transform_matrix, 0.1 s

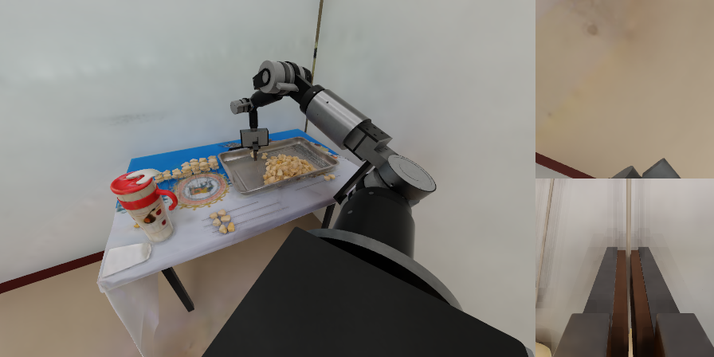R 673 -741 49, 0 0 -100, 70 72 -1, 1. L 415 539 304, -2 -1 -100, -100 0 2, 74. Base. Head -55 36. Camera 105 -46 556, 46 -67 -59, -82 -57 0
right matrix: -0.718 0.696 -0.004 0.673 0.696 0.718 -0.004 -0.741 0.000 -0.005 -1.000 0.049; gripper: 0.001
left matrix: 0.004 -1.000 -0.021 0.415 -1.000 -0.003 -0.014 0.539 0.014 0.021 -1.000 0.304; gripper: 0.074
base: 0.000 0.000 0.000
head: -0.961 0.620

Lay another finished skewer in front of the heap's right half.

right matrix: -0.718 0.696 -0.004 0.673 0.696 0.718 -0.004 -0.741 0.000 -0.005 -1.000 0.078; gripper: 0.000
left matrix: 0.004 -1.000 -0.020 0.415 -1.000 -0.004 -0.014 0.539 0.014 0.020 -1.000 0.304
head: -0.958 0.620
